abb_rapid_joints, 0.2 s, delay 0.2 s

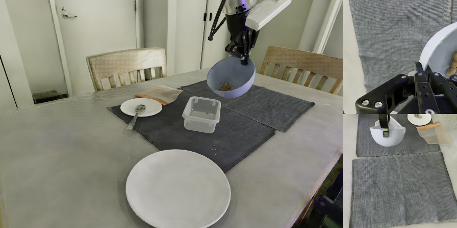R joints 20 14 -22 -126 -32 133 26, 537 -106 178, -4 -47 -88, 8 88 -47, 6. Camera 192 511 323, 66 -59 -47, -65 -76 5
MoveAbsJ [20.1,14.2,-22.2,-126.0,-31.6,133.3,25.8], vmax, fine, tool0;
g_MoveTo 5.6;

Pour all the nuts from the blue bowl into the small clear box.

MoveAbsJ [32.2,21.1,-20.9,-117.7,-43.4,114.1,42.4], vmax, fine, tool0;
g_MoveTo 0.3;
